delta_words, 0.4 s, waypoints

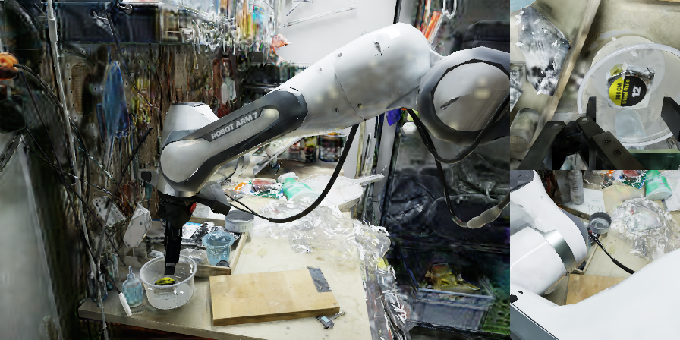R -177 432 646, -16 99 -4, 24 0 -97, 64. Camera 506, 1 32 95, 100 -2 0

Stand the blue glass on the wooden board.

R right 81 up 41 away 101 cw 28 tipright 3 close 1
